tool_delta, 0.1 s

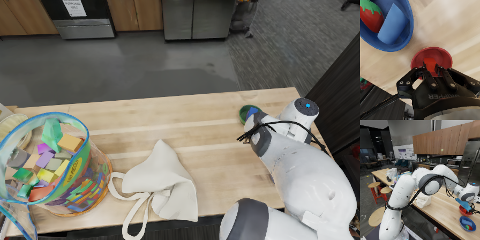R 386 796 376, 6 99 12, -87 0 49, 31. Camera 826, 0 85 53, 100 0 0

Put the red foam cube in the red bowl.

R503501501500499499517
